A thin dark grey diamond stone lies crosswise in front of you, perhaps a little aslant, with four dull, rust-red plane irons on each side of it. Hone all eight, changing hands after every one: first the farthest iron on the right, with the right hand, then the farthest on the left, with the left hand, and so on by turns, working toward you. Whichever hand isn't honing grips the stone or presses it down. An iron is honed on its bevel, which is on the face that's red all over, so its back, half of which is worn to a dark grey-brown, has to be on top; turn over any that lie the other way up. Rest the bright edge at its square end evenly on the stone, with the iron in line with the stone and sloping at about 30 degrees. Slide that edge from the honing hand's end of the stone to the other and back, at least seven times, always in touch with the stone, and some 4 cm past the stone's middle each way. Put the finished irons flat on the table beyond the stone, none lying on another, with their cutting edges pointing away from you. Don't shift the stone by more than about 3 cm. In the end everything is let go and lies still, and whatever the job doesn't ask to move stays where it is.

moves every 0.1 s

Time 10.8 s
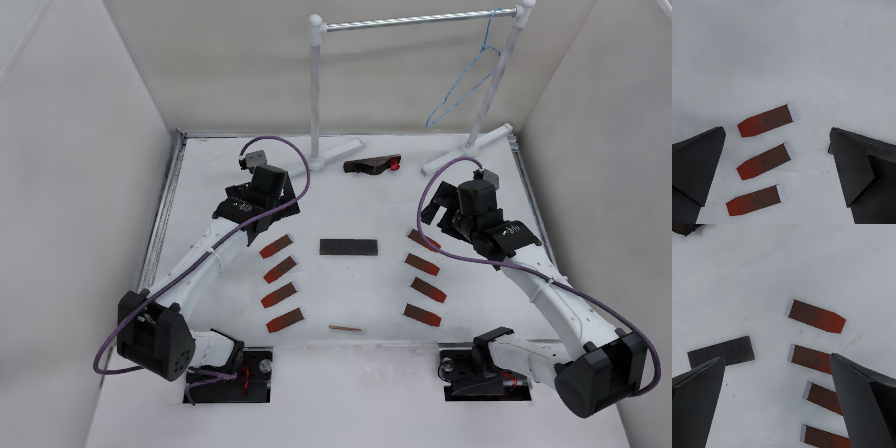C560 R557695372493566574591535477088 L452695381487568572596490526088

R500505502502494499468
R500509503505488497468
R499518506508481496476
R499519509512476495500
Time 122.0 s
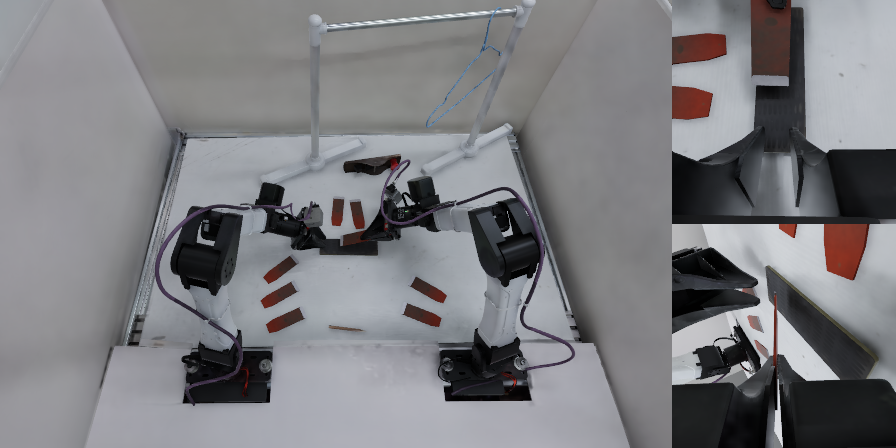C560 R511728377412547508547588499002 L488732377591541497498498400020

R512504492499497501498 L497504500
R523508483498494503498 L495509500501501500500
R524509482497494503498 L494510499
R531508487499494503498 L495512499
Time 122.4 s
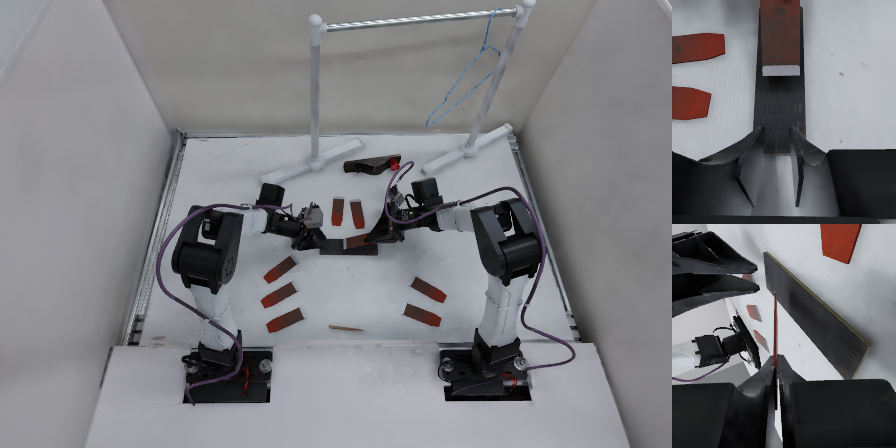C560 R515728374411545504545589500002 L488733377591541497497498400020

R533505493501495503498 L496512499
R534508490500495503498 L496511499
R533512487498497503498 L496511500
R526511487498498502498 L496511499
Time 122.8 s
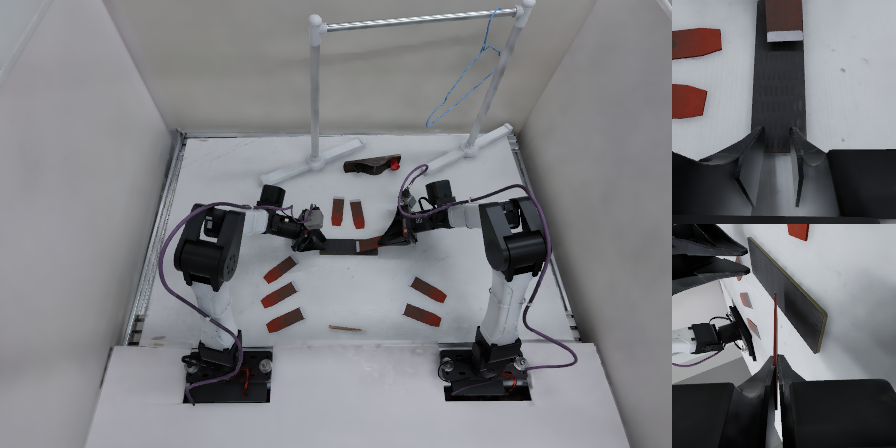C560 R524731374410543502543590500002 L488735377591541496497498400020

R521510488498498502498 L496512499
R518513490499499498498 L496512498
R518517492499501495498 L495513498
R507515499501503492498 L495512497
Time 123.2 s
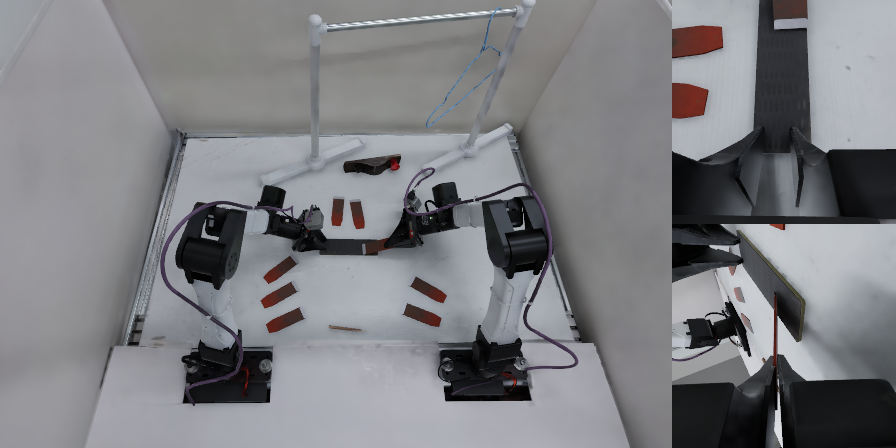C560 R528732373410543502543590501002 L488736378591541496497499400020

R496512507503504491498 L495512496
R487510507502504491498 L494513496
R482510507503505491498 L494513495
R478509506502505491498 L494513495
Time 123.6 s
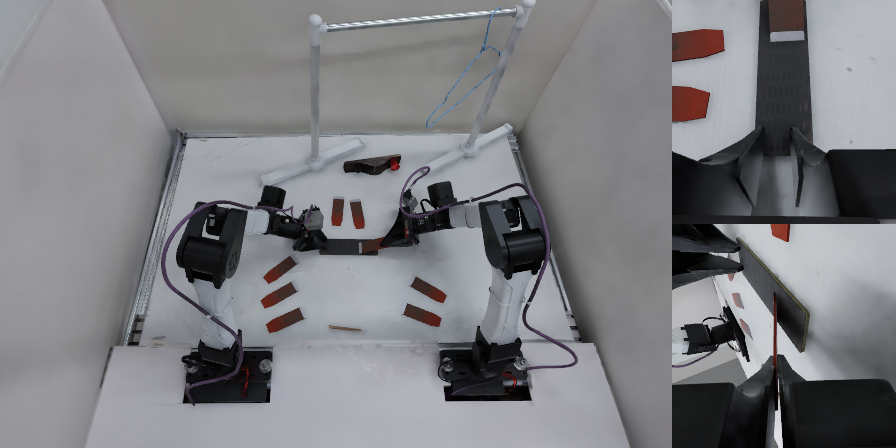C560 R524733374411545503545589502002 L488736378592539496496500400020

R478509505501505491498 L493513495
R478509504501506491498 L493512495498499502500
R479509504501507491498 L493510495498499503500
R478509504501507491498 L493510495498499503500
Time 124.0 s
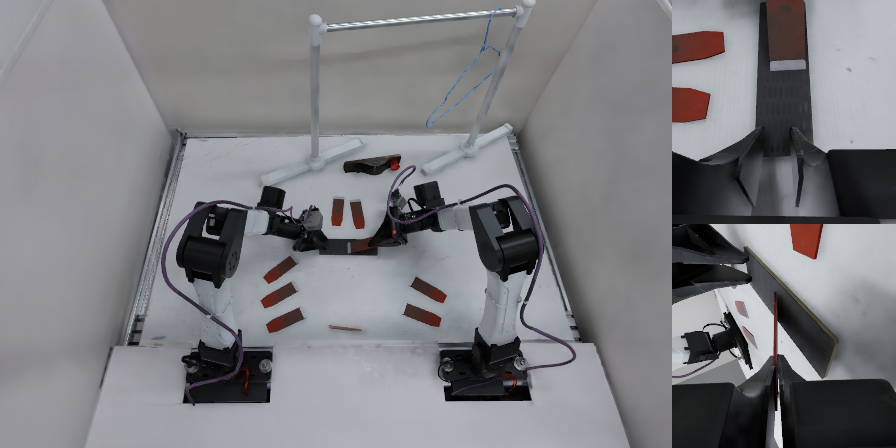C560 R516732374411546503546589502002 L488736378592538496496501400020

R479509503500508491498 L493510495498499503500
R479509503500509491498 L493510495497498503500
R479509503500509492498 L493510495497498504500
R480508503500510492498 L494510495497498504500
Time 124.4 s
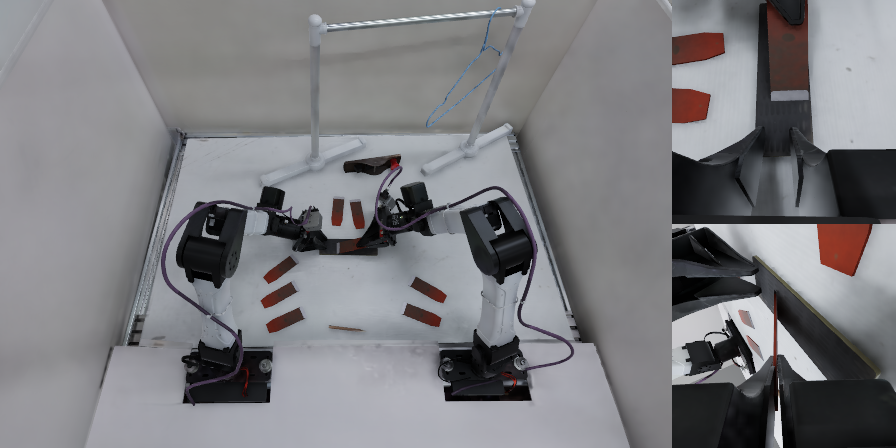C560 R508732373413548504548587500002 L488736378593538496495502400020

R481508503500510492498 L494510495496498504500
R503511502500506493498 L494510495496498504500
R526513500499502494498 L494510496497498504500
R537514499499500494498 L494510496497498504500
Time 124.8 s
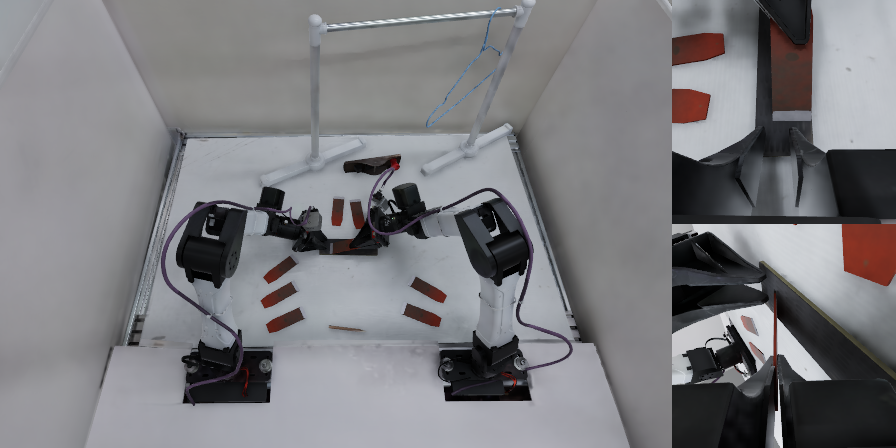C560 R505732373413549505549587499002 L488736378593537496495502400020

R548514498499499495498 L494509496497498504500
R555513498500499496498 L495509496497498504500
R555513498501499497498 L495509496497498504500
R557512496501500497498 L495509496496498504500
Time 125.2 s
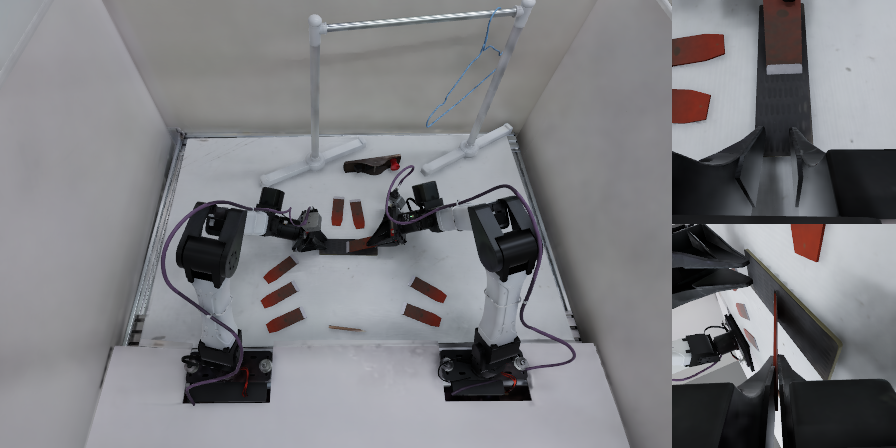C560 R518733374412546504546589500002 L488736378593537496495503400020

R557512493502500497498 L495509496496498505500
R545511491501499496498 L495509496496498505500
R523511494501500495498 L495509496496498505500
R500510498502501493498 L495509496496498505500
